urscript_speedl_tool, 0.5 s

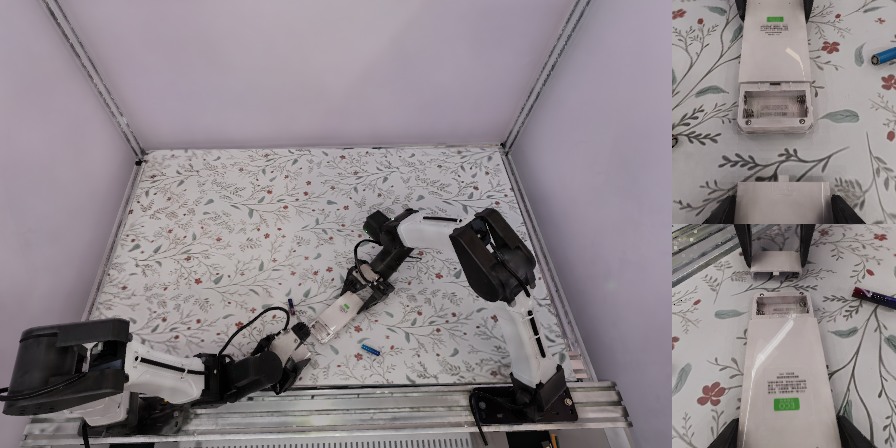R 46 869 354, -62 56 -54, -67 -1 75, 54. L -80 872 234, 58 64 50, 66 0 -75, 54. Camera 889, 1 83 55, 100 -1 0

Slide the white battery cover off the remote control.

speedl(in_tool([0.000, 0.001, 0.000, 0.00, 0.00, 0.00]), a=5) # right
rq_move(217) # right
speedl(in_tool([0.000, -0.001, 0.000, 0.00, 0.00, 0.00]), a=5) # left
rq_move(218) # left
